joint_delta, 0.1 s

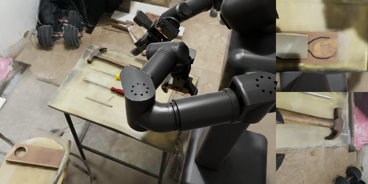R joints -36 -49 50 -125 -108 27 -80, 461 -165 91, 63 -5 -78, -8 -100 0, 49. L joints -96 29 -101 -134 113 70 30, 206 30 79, -2 -17 -98, -100 8 1, 93. Camera 178 687 1023, 17 -54 -82, -95 -30 0

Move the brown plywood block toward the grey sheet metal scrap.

R500500500500500500500501 L465509521491535508498501
